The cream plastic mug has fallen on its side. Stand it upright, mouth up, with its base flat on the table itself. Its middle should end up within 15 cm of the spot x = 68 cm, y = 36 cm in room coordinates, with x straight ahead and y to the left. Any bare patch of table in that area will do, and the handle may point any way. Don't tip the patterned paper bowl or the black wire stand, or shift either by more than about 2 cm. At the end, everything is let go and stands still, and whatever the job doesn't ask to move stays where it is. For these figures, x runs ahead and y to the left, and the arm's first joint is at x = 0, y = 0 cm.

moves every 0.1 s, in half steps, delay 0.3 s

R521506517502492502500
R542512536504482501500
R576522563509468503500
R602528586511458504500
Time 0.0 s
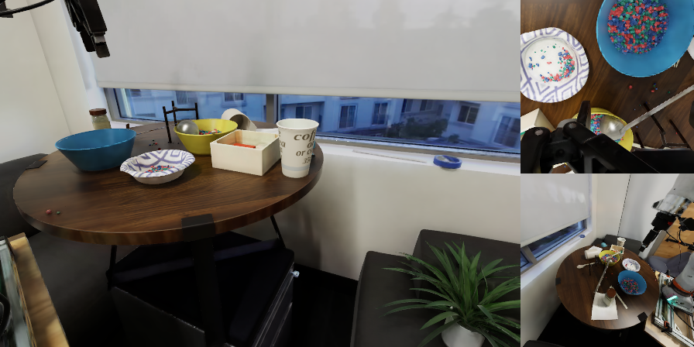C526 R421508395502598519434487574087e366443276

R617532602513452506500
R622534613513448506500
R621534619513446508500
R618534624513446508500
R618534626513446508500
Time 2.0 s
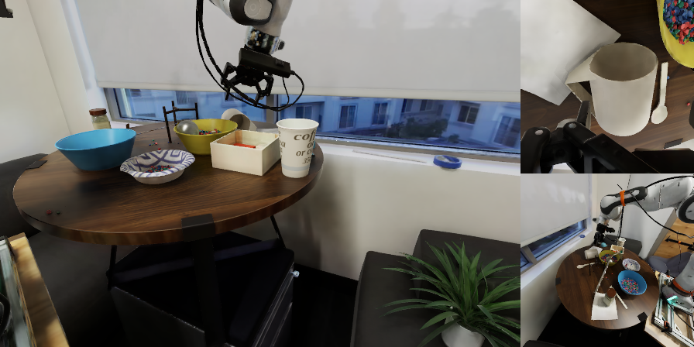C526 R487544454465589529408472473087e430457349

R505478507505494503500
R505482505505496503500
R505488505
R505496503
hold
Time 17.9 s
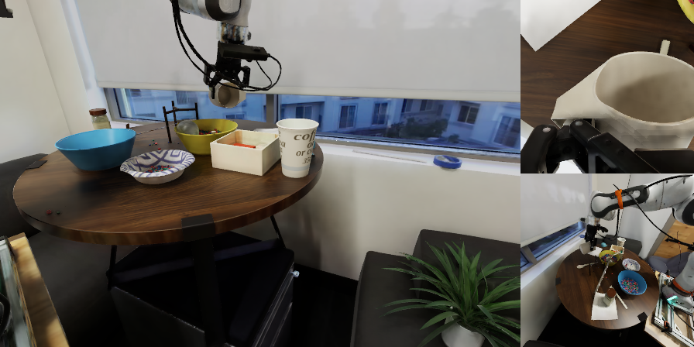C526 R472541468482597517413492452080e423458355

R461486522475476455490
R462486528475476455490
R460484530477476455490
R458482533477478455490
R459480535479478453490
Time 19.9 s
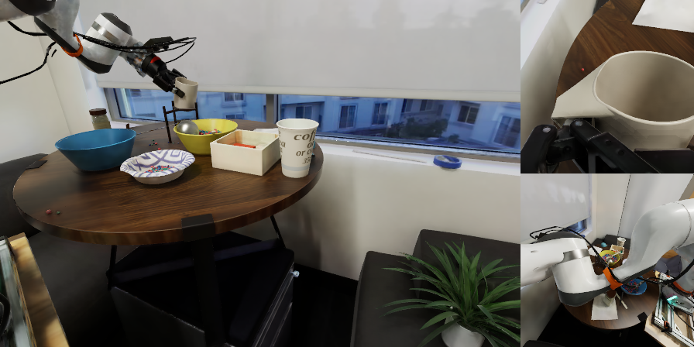C526 R439540492579560494486509401080e387479378

R493522507489476465490
R499506504495484479490
R502500500500492486490
R502496500505496491490
R500496500507498493490
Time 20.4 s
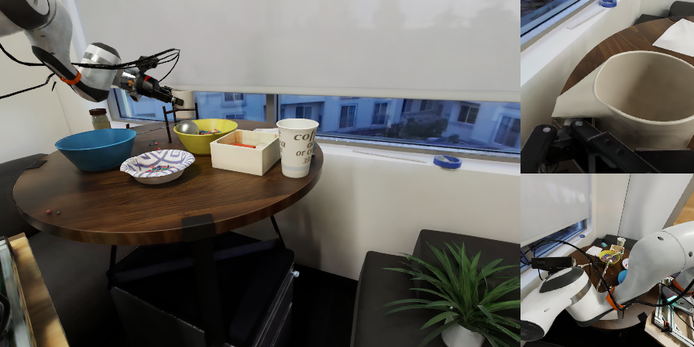C526 R435549495592539502504497400080e381485380

R498490502507498495490
R498492502509498495490
R498490502509498495490
R498488502509500495490
R498490502509500495490
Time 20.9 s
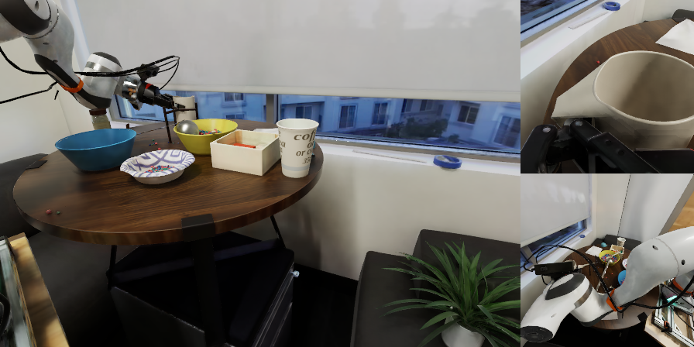C526 R436553495593537503506494400080e380487380

R498496502509500495490
R498498502509500495490
R498502500510500497490
R496504501510500497490
R496506501510500497490
R496506501510500497490
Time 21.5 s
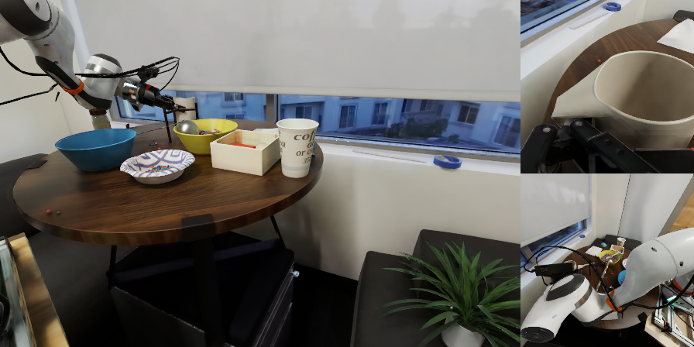C526 R436554495593536503506494400080e380487380

R496506501508500497490
R496506501508500497490
R496506501508500497490
R496504501508500497490
R496504501508500497490
R496504501508500497490
R496504501508500497490
R496506501508500497514
R496504501508500497507
R496504501508500497507
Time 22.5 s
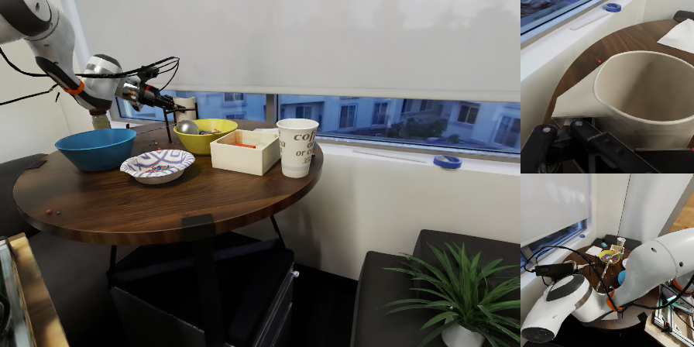C526 R436554495593536504506494400080e380488380

R496502501508500497500
R496490503508500497500
R496482503506498497500
R496482503
R498486500
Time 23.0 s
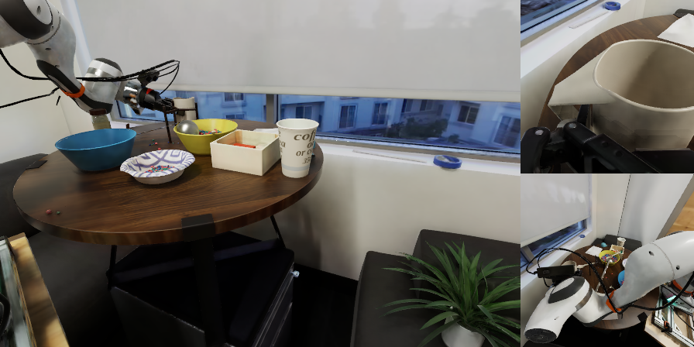C526 R436557495593536504506495400087e380489381

R499488496
R501492496
R501494494
R493494491494500503500
R482490491490500502500
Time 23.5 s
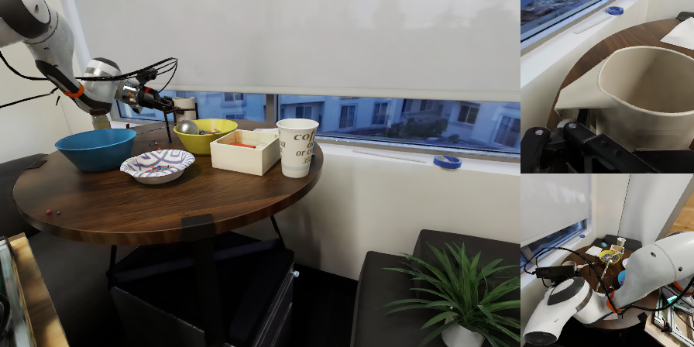C526 R435555496594534505506498400087e379488381

R460484492490500502500
R440478491490500502500
R429472487490502502500
R429470485490502503500
R437472485492504503500
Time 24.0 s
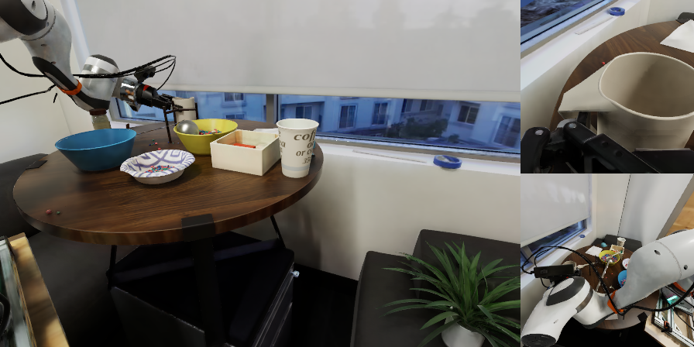C526 R433553496594534506508497400087e378487380

R458482488492504503500
R460472488492506503500
R456458489490506503500
R462466490491506505500
R472478490493506505500
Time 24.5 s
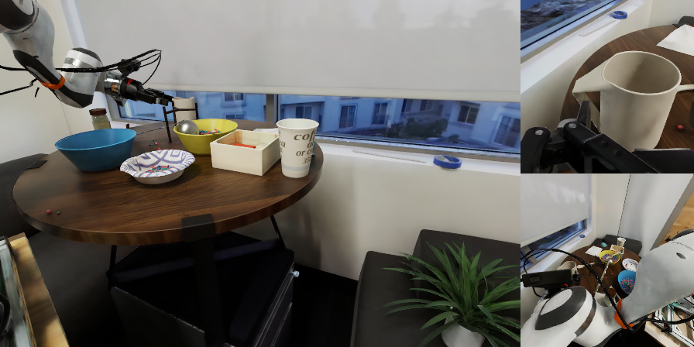C526 R422547495594533508509497400087e374484378

R485494492493506505500
R495504493493506505500
R497508492491506505500
R497508492491506505500
R497506496492504503500
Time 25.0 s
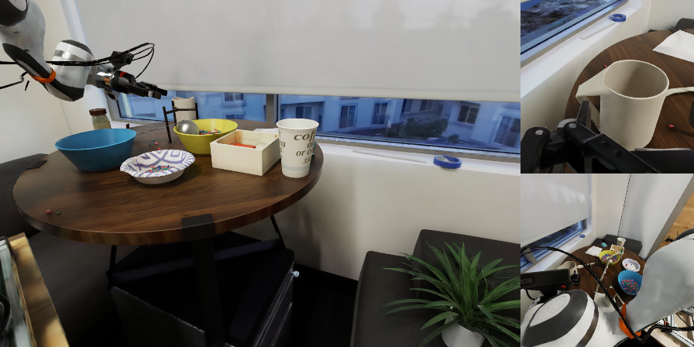C526 R417541495594533508509497400087e372483377

R498506502
R501506506
R503508506
R503506506
R501504504
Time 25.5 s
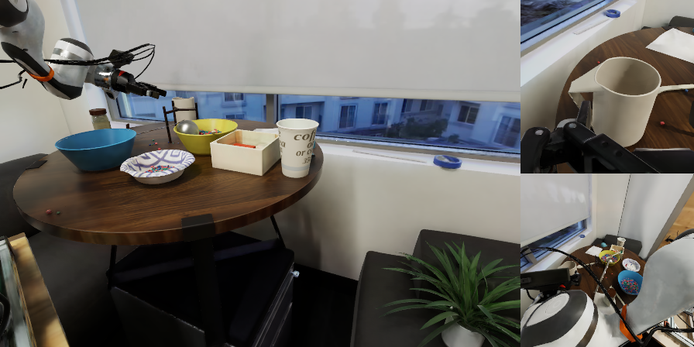C526 R416541493593535504507493400087e372483377

hold
R498496500
R498496498
R500496498
hold
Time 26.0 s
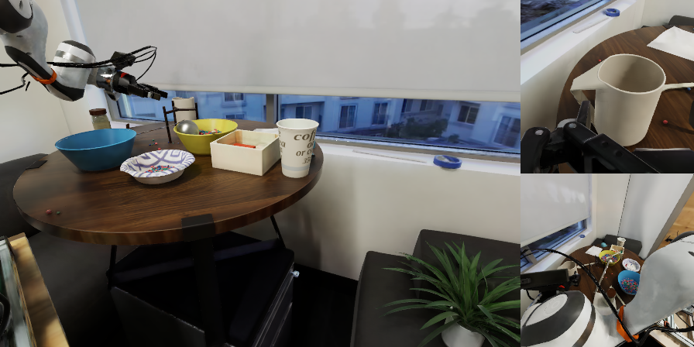C526 R417543494593535504507493400087e373485378

hold
hold
hold
hold
hold
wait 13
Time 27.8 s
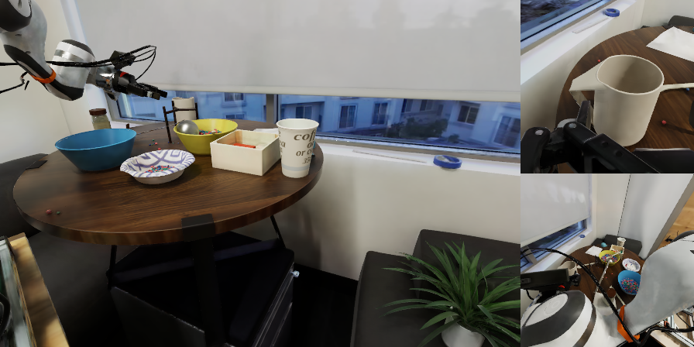C526 R417542494593535504507493400087e372485378

done
